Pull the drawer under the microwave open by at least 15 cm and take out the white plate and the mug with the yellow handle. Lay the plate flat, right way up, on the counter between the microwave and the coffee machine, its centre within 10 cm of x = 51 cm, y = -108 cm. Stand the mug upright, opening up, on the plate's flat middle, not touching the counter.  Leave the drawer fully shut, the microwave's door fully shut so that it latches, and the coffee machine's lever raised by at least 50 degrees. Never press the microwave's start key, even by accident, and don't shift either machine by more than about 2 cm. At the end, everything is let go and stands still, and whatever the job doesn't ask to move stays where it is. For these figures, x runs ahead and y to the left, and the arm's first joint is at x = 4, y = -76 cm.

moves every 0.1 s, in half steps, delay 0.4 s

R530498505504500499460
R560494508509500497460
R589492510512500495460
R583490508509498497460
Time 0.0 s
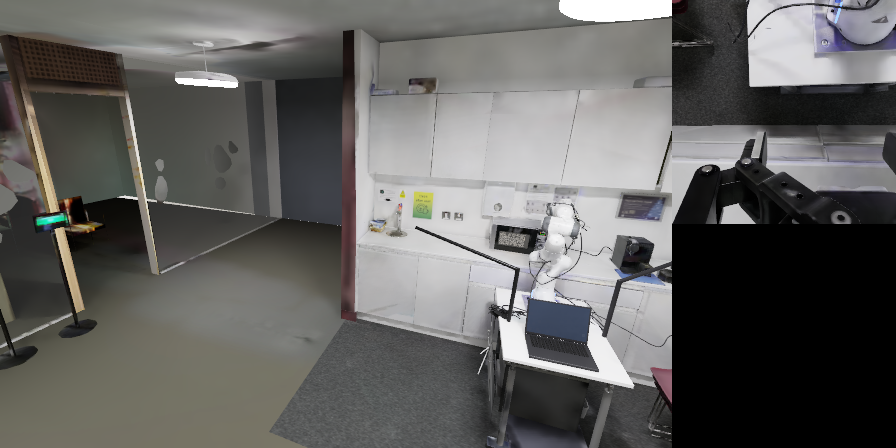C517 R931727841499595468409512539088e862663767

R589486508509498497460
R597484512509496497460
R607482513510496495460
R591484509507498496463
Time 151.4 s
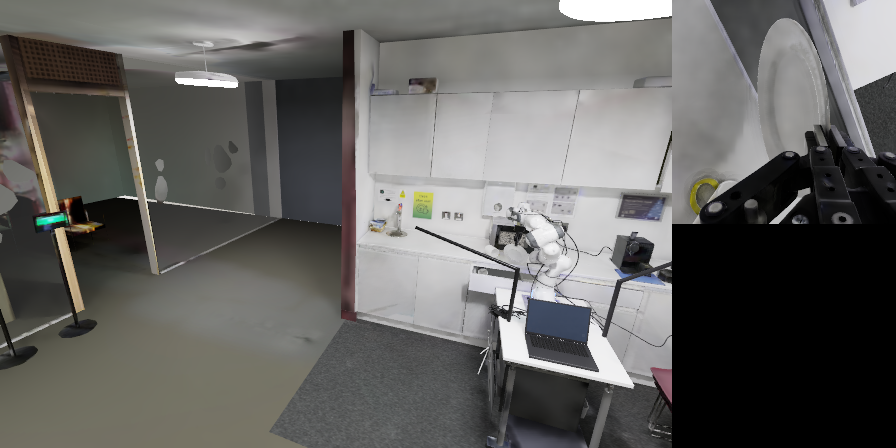C517 R860740876497600498427496432006e835677762

R590500493509512478494
R595500495509512478494
R608498495511514476494
R589498495508512479494
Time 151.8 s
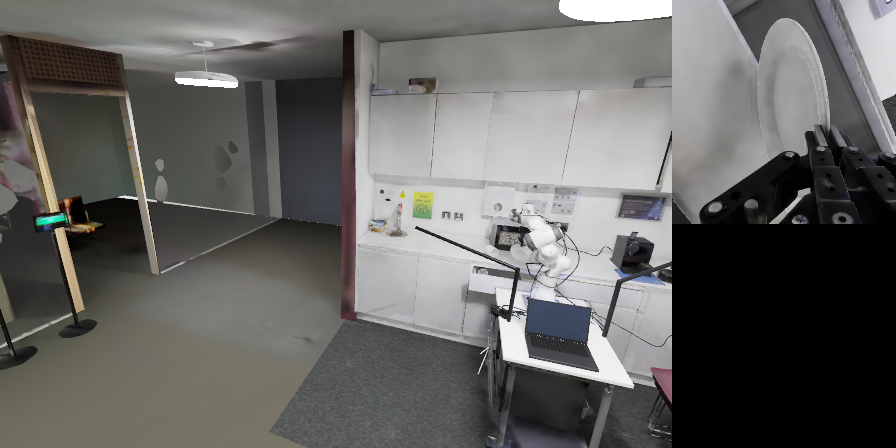C517 R872741876504600501422504438006e832679762

R590498493509512478494
R593498495509512476494
R606498494510514474494
R588496493509512478494
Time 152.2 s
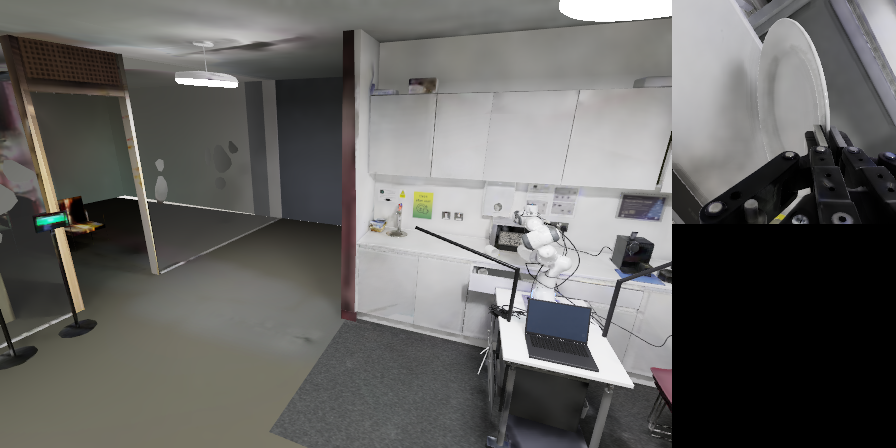C517 R884741876511599504418511444006e829681763

R590496491509512478494
R596494493509512478494
R607494492509514476494
R588494493506510479494
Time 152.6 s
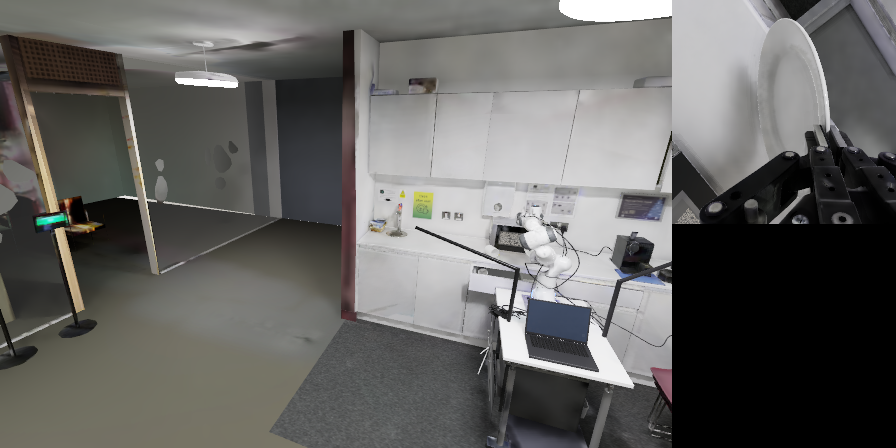C517 R895742875518598507415519451006e827682765

R590496493506512479494
R593494495507512477494
R606496496507514475494
R585496496504510478494
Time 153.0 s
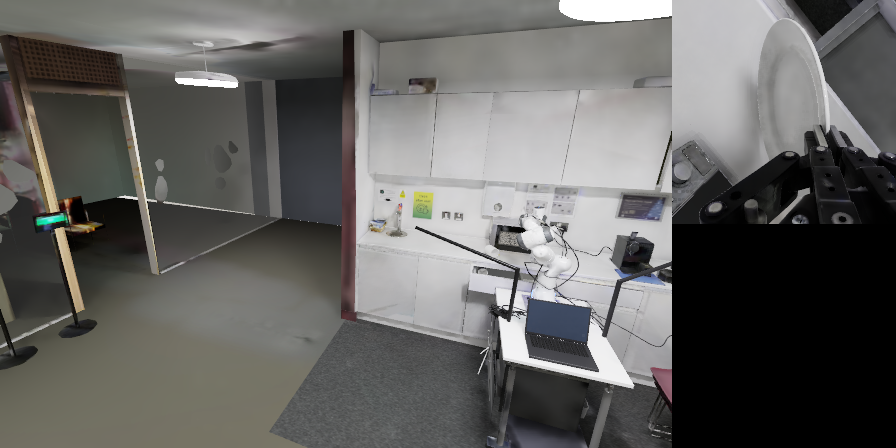C517 R907743874526596510413527458006e824682769

R587498497504512478494
R592500500504512478494
R602500499505516476494
R610508502506518475494
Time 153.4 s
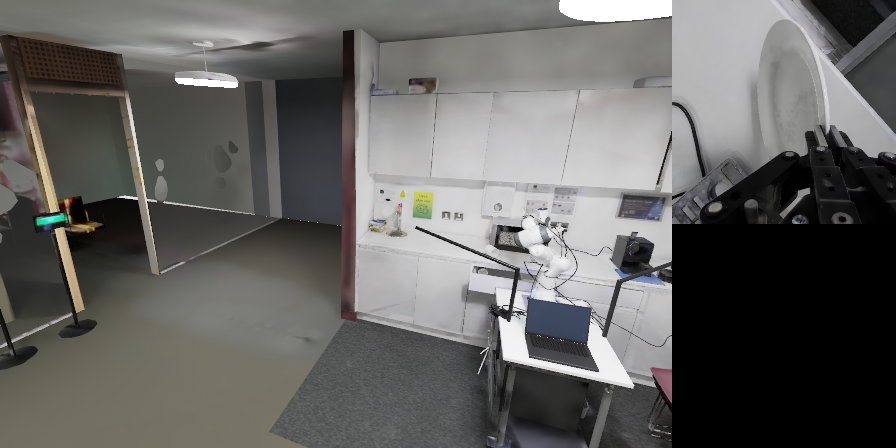C517 R919743873533594512413535465006e822682773

R611514504506520473494
R596514508506520475494
R593520511503524470494
R594524515500526466494
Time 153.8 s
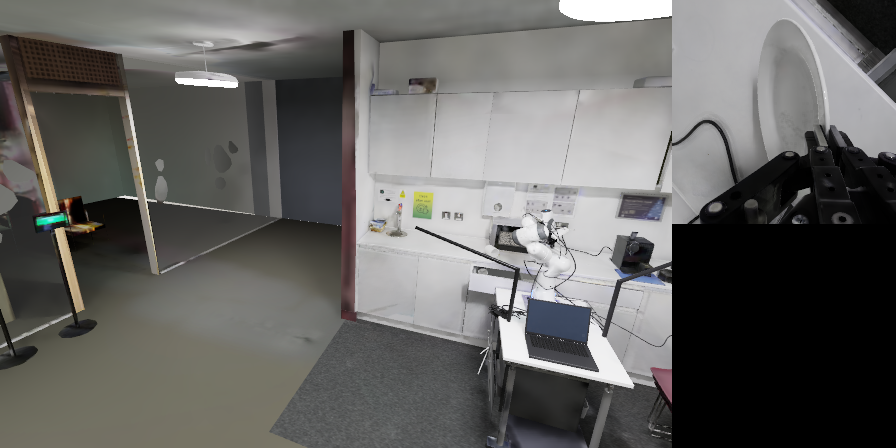C517 R932743872541590513414543473006e821680780

R576520517499524468494
R578526517498526466494e501502617
R580530520498528464494
R565520521498522470494
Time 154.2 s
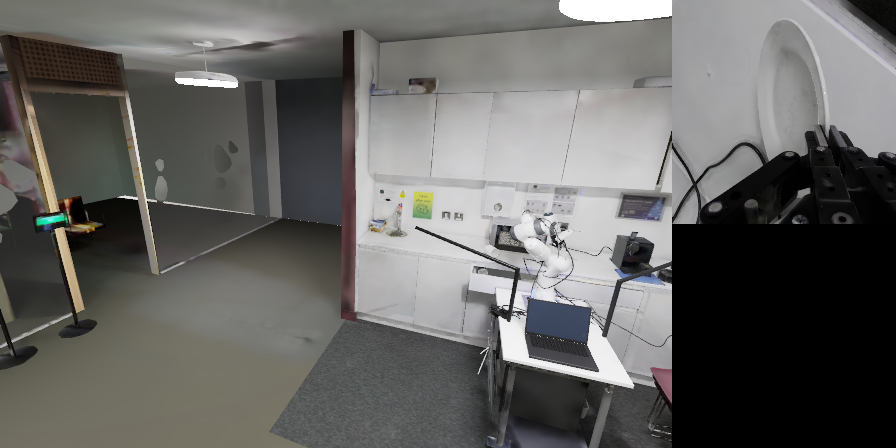C517 R946746872552585510417553483006e822677791

R568526524499524468494
R572528530500526465494
R558520530500520471494
R565526528499522468494
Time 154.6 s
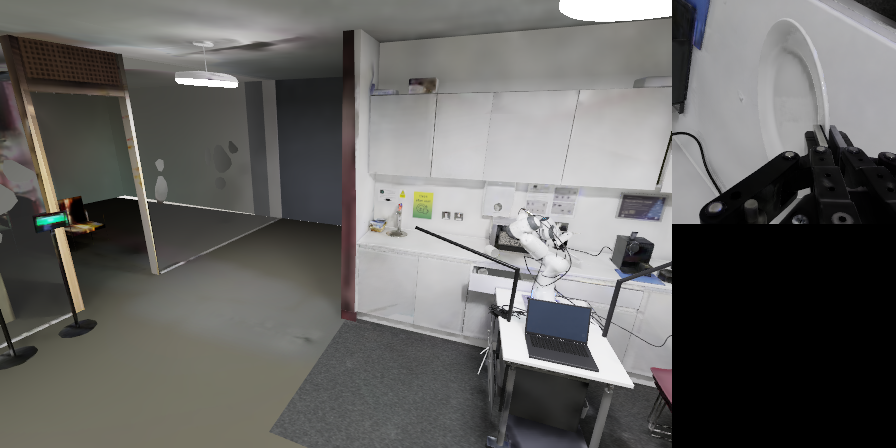C517 R957751872564577501423564494006e823677806

R571526528499526462494
R559514526500520466494
R560520522496520463494
R561524520496522463494
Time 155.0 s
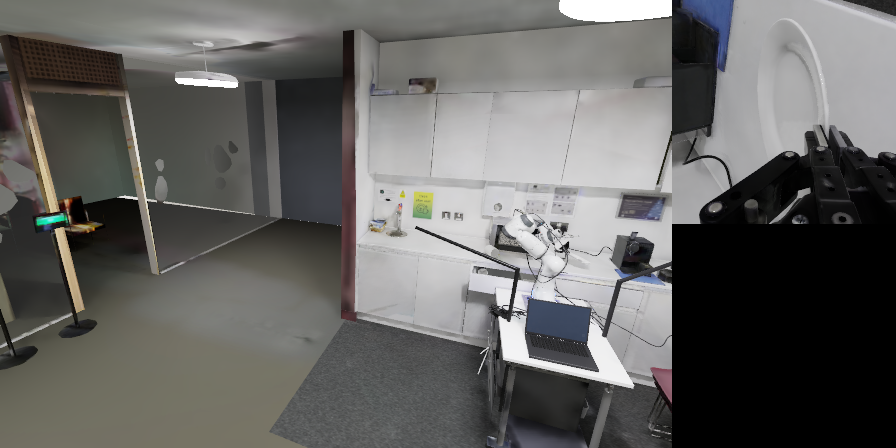C517 R966757874573568492432573503006e824681824

R549536519497516470494
R539546516496510478494e503588580
R527550514498504485494
R517552513501500490494
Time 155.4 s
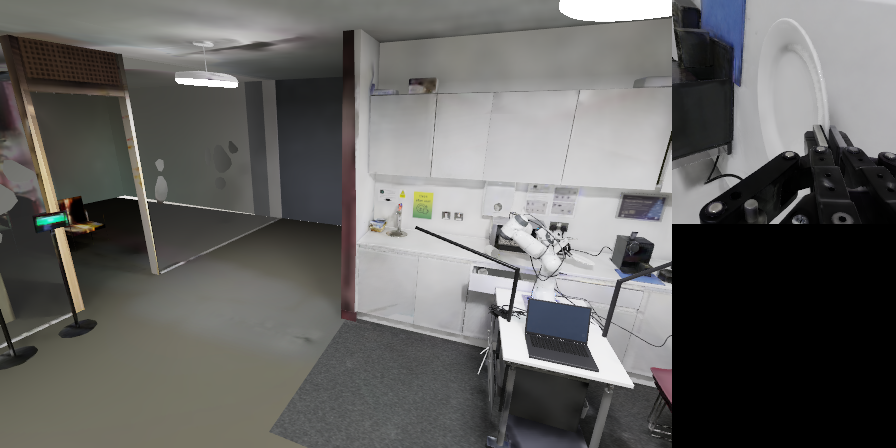C517 R973762876578560483441580511006e825689839

R512534514500498492494
R509528513503498497494
R508524515504498499494
R508528515505498504494
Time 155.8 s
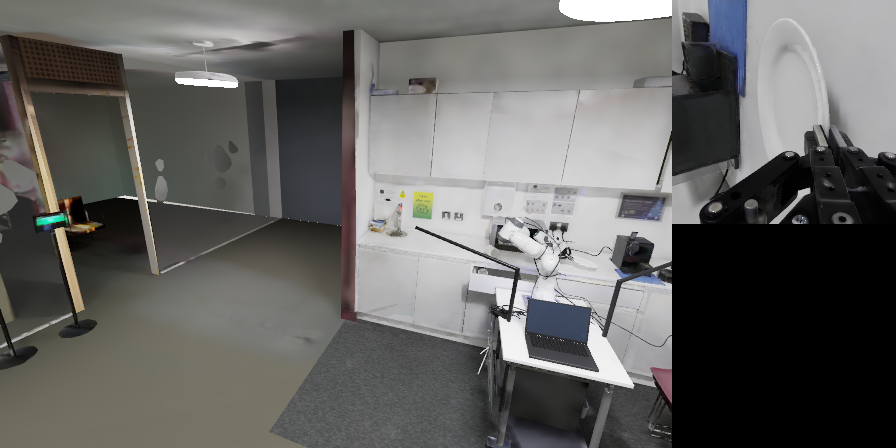C517 R978771877581554477447584513006e827698849

R506532516507498506494
R503530518507498506494
R503528518508496509494
R499532518507496511494
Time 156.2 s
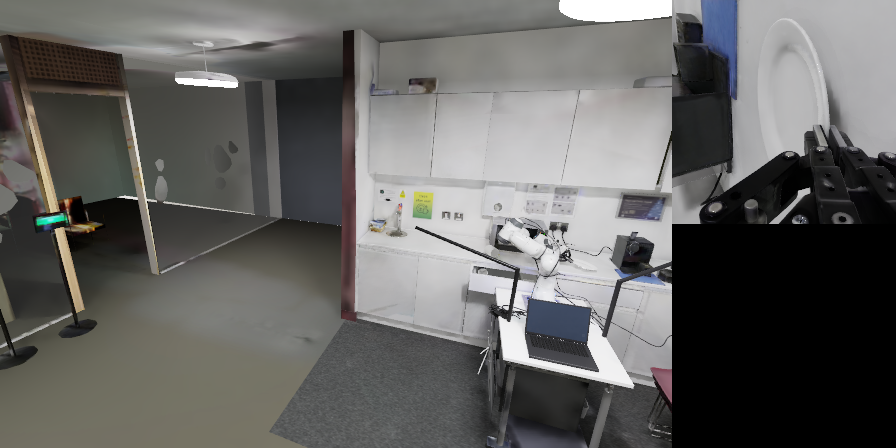C517 R978775876581554476447584512006e828699852

R495538517509496513494
R493544517507496517494
R489548516507496519494
R489550516506496521494
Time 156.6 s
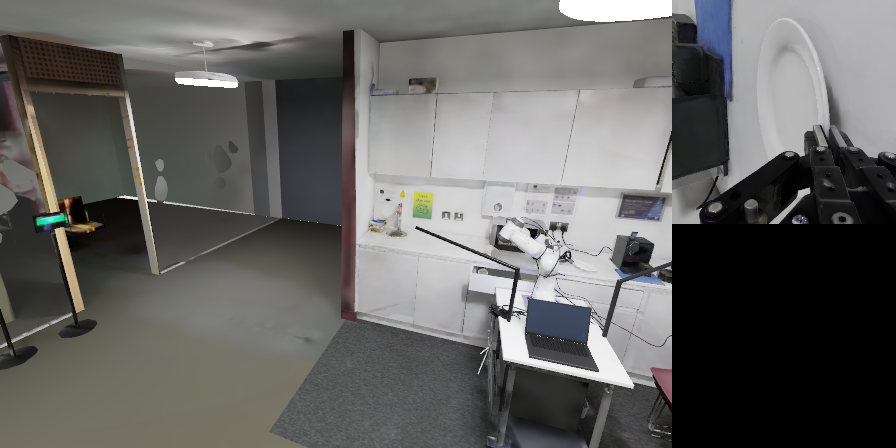C517 R980777876580556477446583514006e830699853

R487546515505496518493
R487542515504496516493
R485538514503496511493
R485536514503496511493
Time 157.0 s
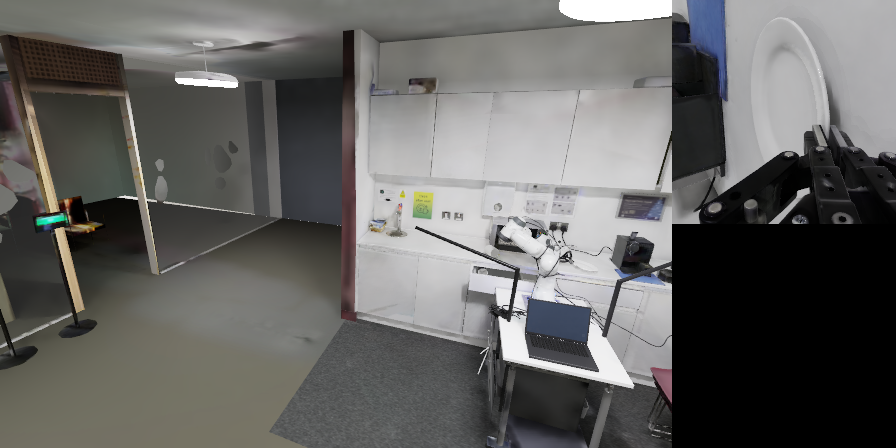C517 R980778877578558478444581515007e833696854

R486534512502496509493
R486534512502496509493
R488530513502496509492
R490520512502496507492
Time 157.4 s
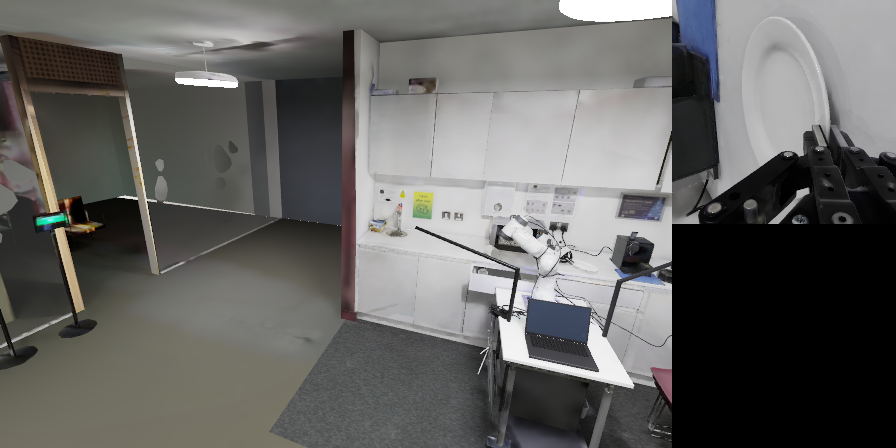C517 R981779877577560478442580516008e835694854

R493510510503498505492
R496504507
R497500503
hold
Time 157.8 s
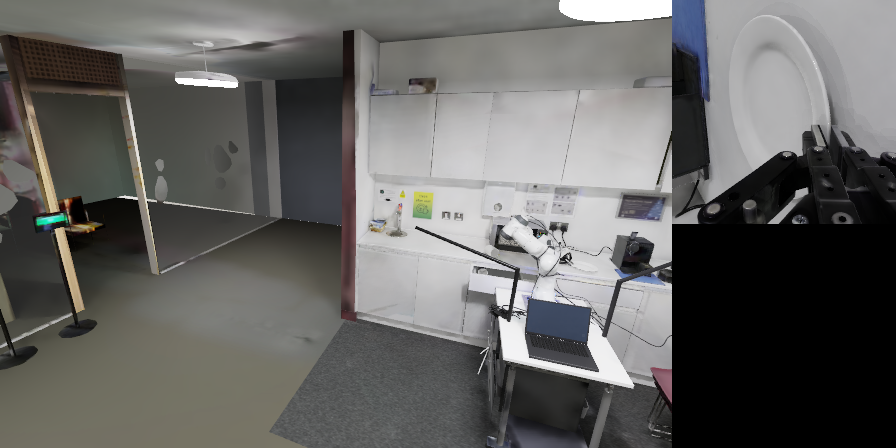C517 R980782877575562479440578515009e836693854

hold
hold
R501496498499500498514
R503492497499500498512
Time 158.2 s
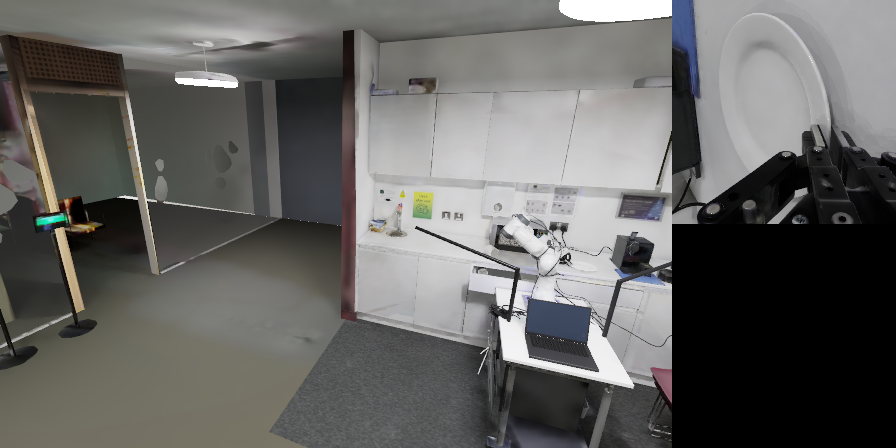C517 R979784879574564480438576516010e838691854

R499486498499500498519
R499474498499500498510
R485464500499500498531
R471454500497502497525
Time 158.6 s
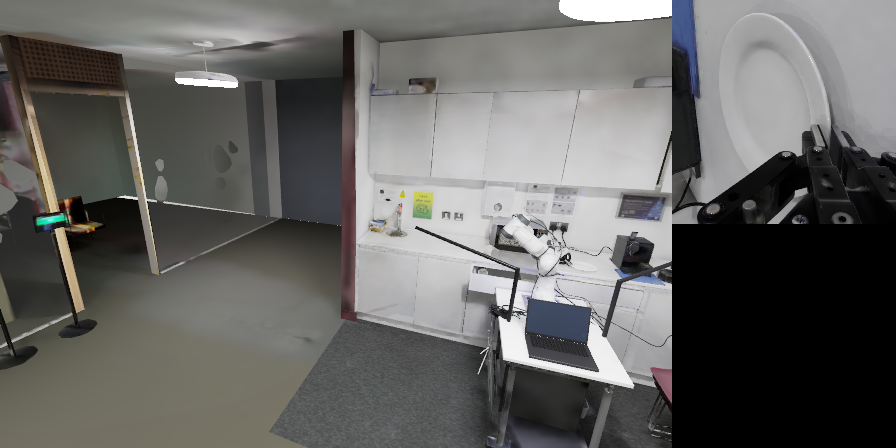C517 R979784879574565481437576516014e838691854

R457434496498502501540
R448420491498502506540
R443404481501502519540
R441398474503504530532
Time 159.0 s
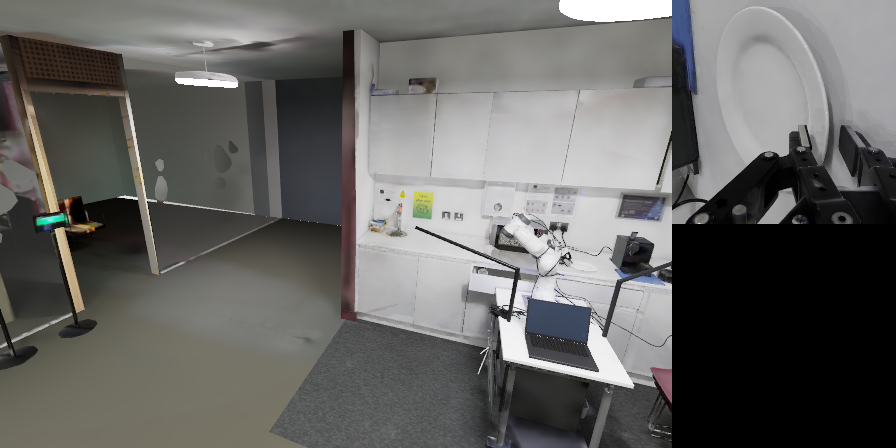C517 R978783881573566482436575517033e838689852

R438396471507504540523
R437400473510502545514
R451430481507502533505
R467454490504500520500
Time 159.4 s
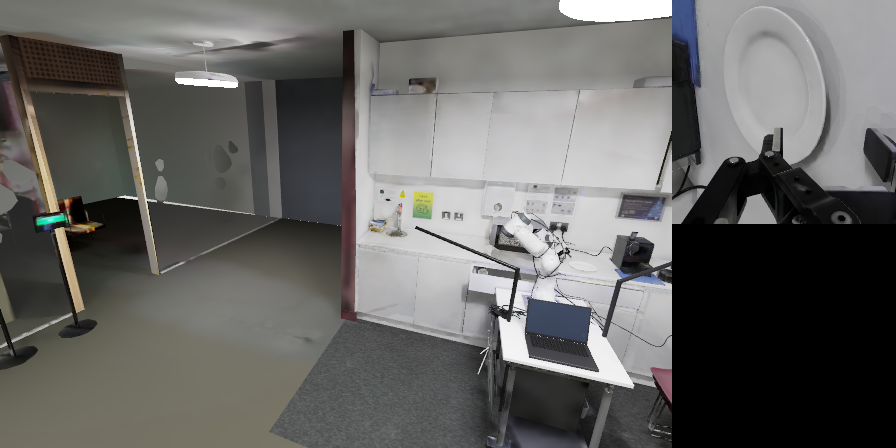C517 R971773882570570483432572517069e833684843

R481474494500502506500
R488476492
R490472493
R492470493
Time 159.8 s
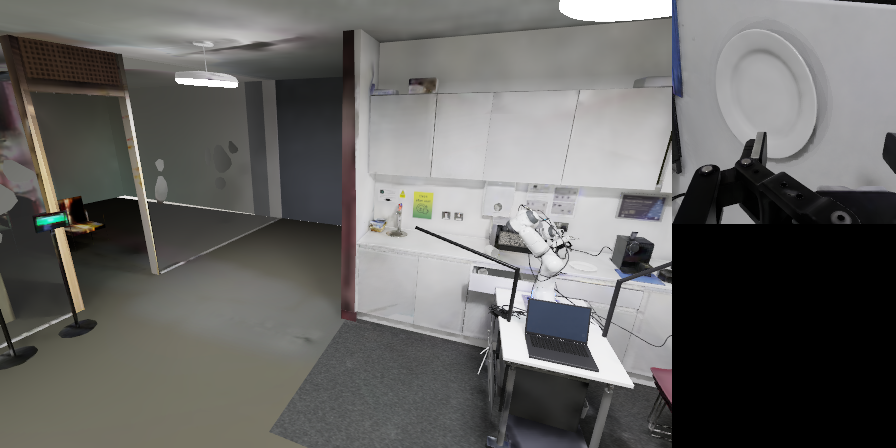C517 R964762879554583486420556520088e835673828

R494470492499502496500
R497474491500502494500
R498482491
R500492492
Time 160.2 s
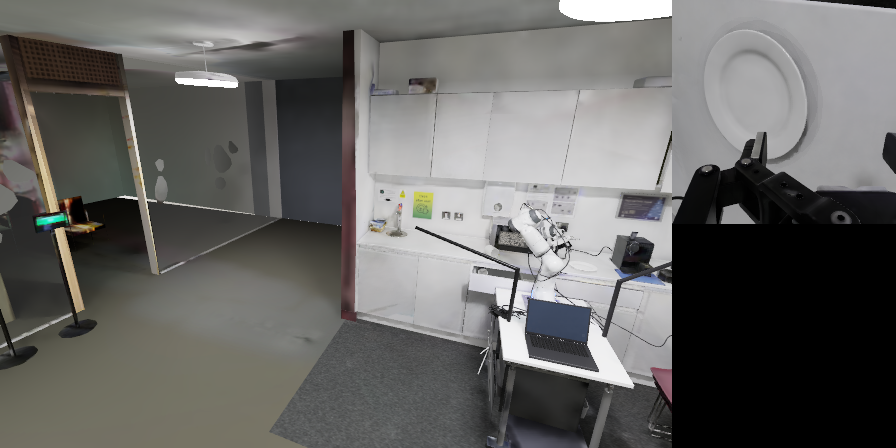C517 R963762880551585487418553521088e836672826

R502500492
R502506492
R501508496
R502506499
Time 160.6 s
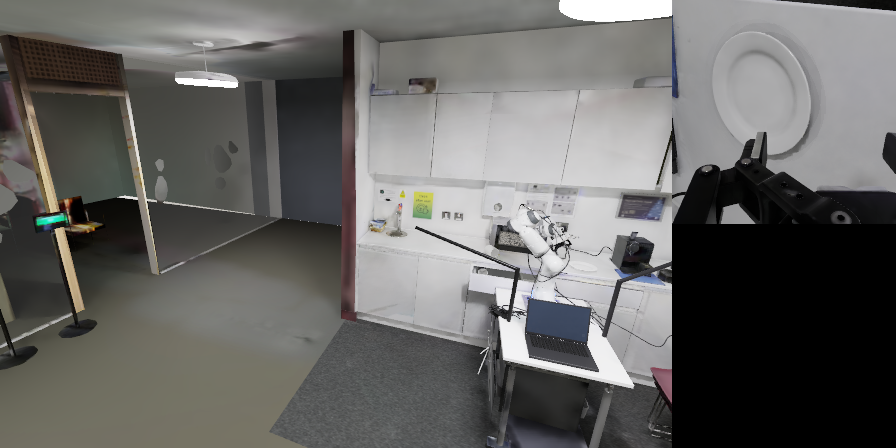C517 R962758880553584486419554521088e833673825

R501504502
R503502505
R503502505
R503502505
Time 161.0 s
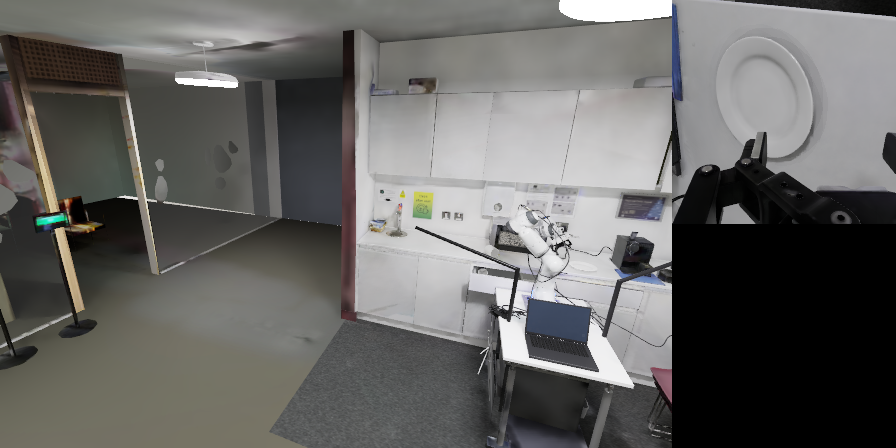C517 R962758878553583485419555521088e832674825

R503502505
R503502505
R503502505
R503502505
R501502504
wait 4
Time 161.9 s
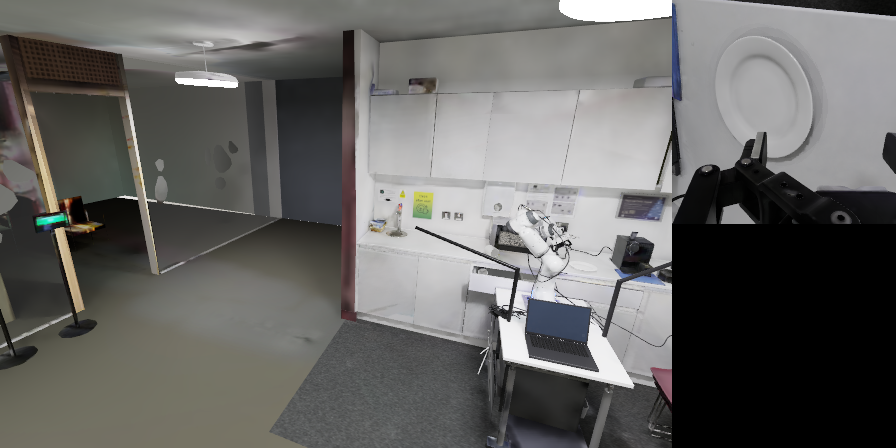C517 R962759878553583486419555521088e832674825

hold
R473498513501496504500
R446496526503492509500
R420496539504490514500
R429494527502492513500
R424494523502492513500
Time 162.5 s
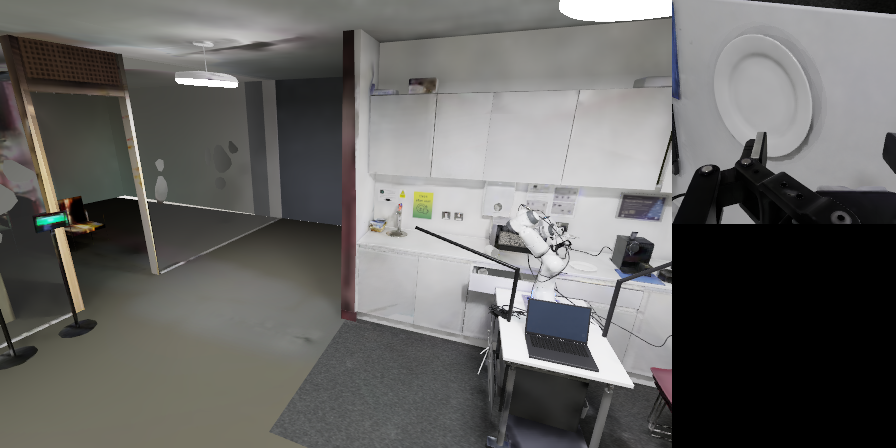C517 R962759879553584486419555521088e833673824

R422492523504492516500
R411492526503492518500
R430492517502494515500
R425490519502494515500
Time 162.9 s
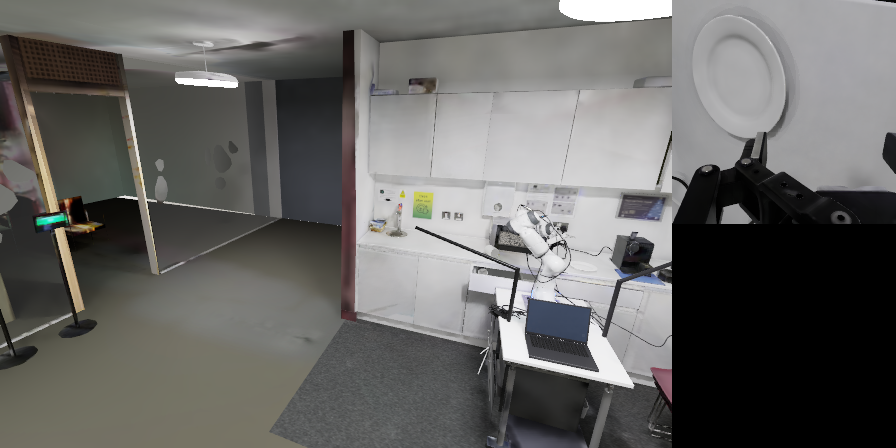C517 R953759885550586492416551518088e831673820

R422488523502492515500
R410486529504490516500
R429486521500492513500
R425486519500492513500
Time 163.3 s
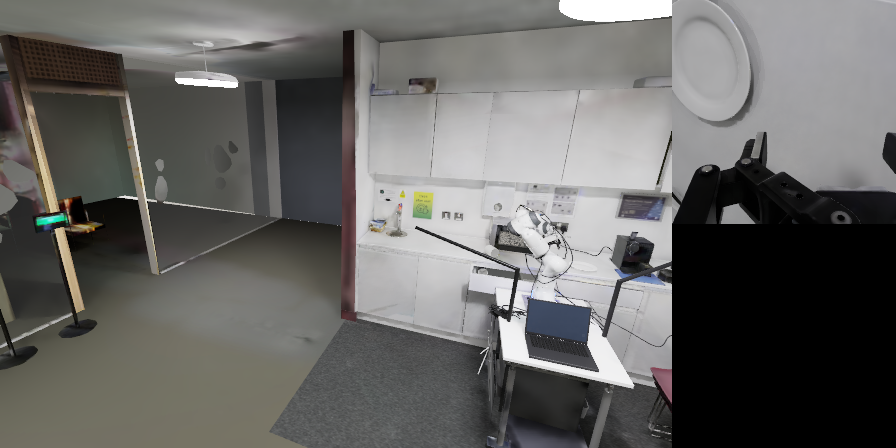C517 R943759890545589497412545515088e829672814

R423486521502492515500
R412486528503492518500
R430486519500494513500
R427486520500492513500
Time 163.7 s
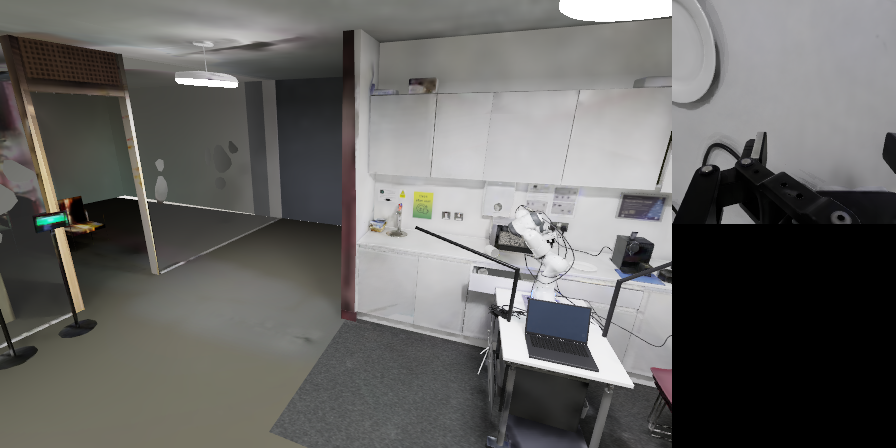C517 R932759895539592502409539512088e828672809

R420488522502492515500
R410486527503490518500
R427488520500492515500
R425488521500492515500
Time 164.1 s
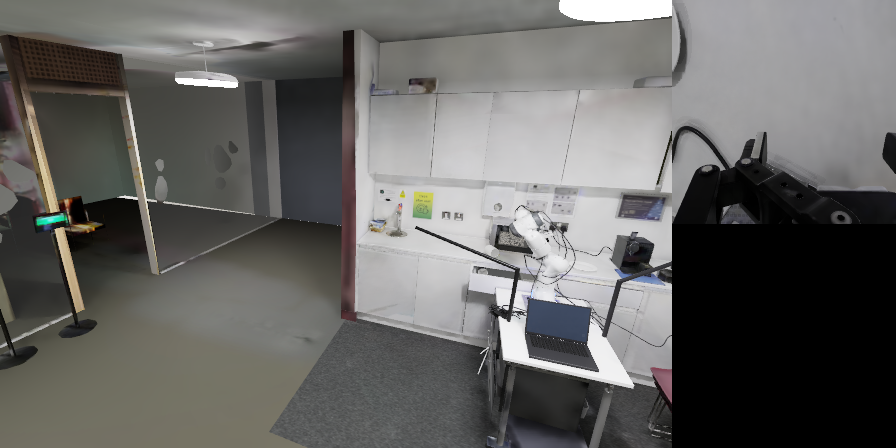C517 R922758900534594506406533508088e828672805

R422488525501492517500
R409490531503490520500
R427492522501492517500
R424492523499492516500
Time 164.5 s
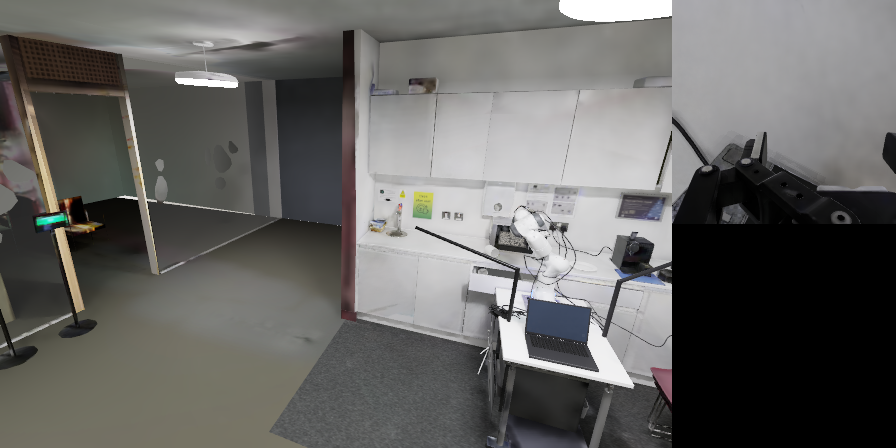C517 R912757905528595511404528504088e828672801

R419492526501490517500
R409492533501490519500
R426494524499492516500
R424498525499490516500
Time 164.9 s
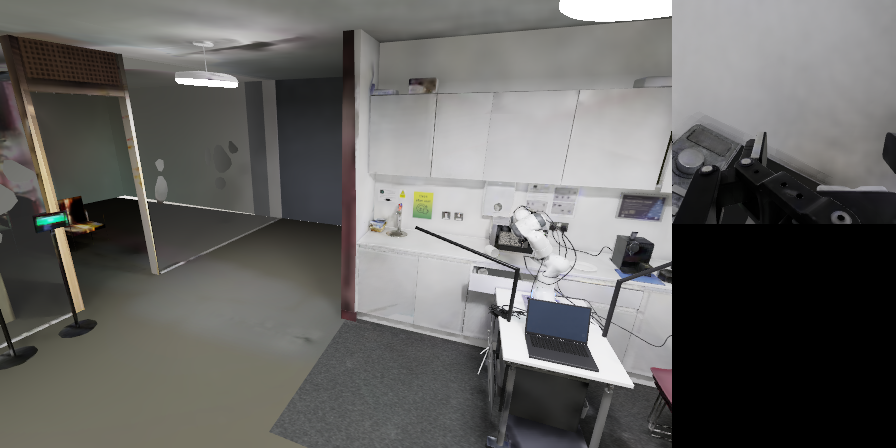C517 R901756910522596515403522500088e829671799

R419500528499490516500
R408500535501488519500
R401502539499490516500
R399502543500490515500
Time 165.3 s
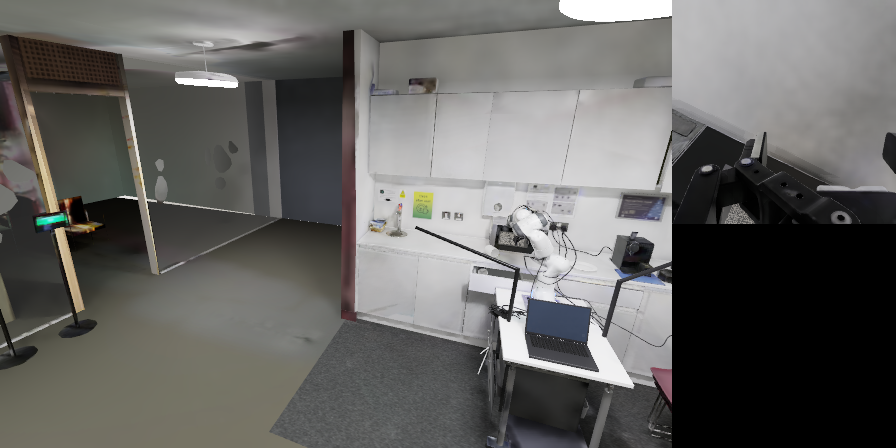C517 R891755915515597519401516496088e830670797

R403504544498494512500
R405504547499496510500
R408506550500500508500
R416506552500502506500
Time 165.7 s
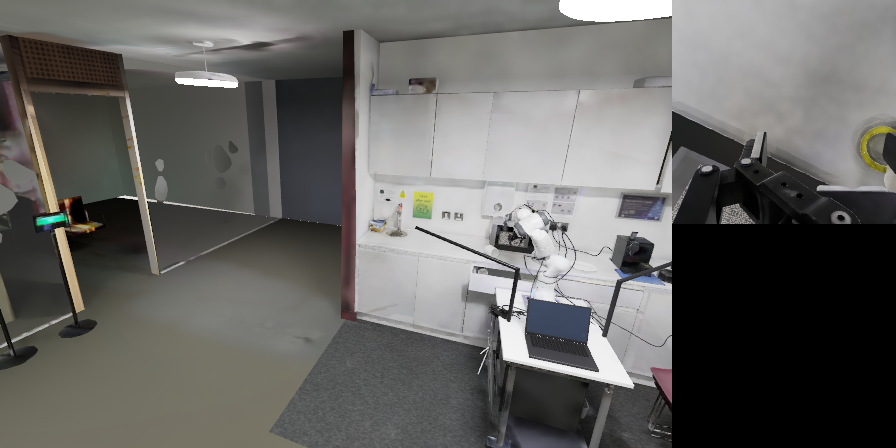C517 R879756920507597521401509491088e832668798

R419508555500502506500e520490537
R423510556500502506500e521490542
R428510554500502506500
R449506539
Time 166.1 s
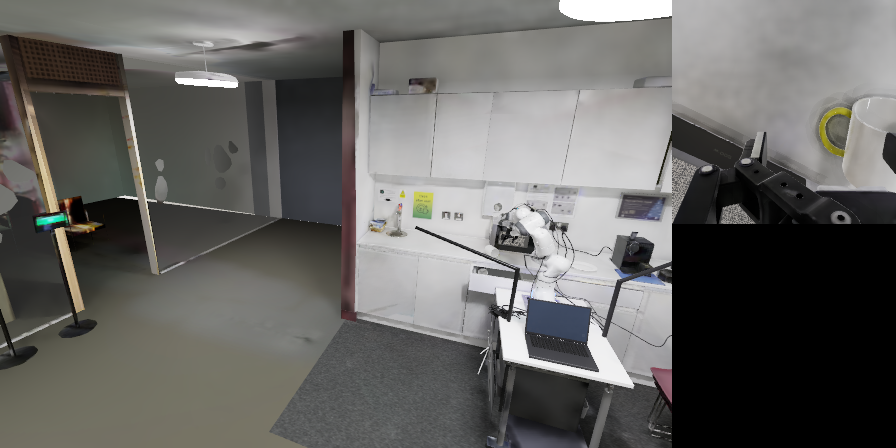C517 R865757926502598522401505486088e834667800

R457504533
R462502528499502502500
R465502527
R468502524
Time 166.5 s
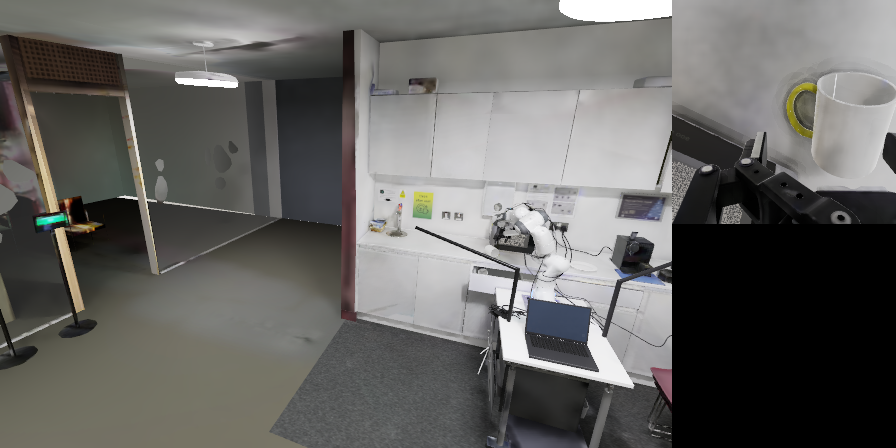C517 R854759933499597523401503484088e835667804

R473502521
R478502518
R483502516498504499500
R483502514
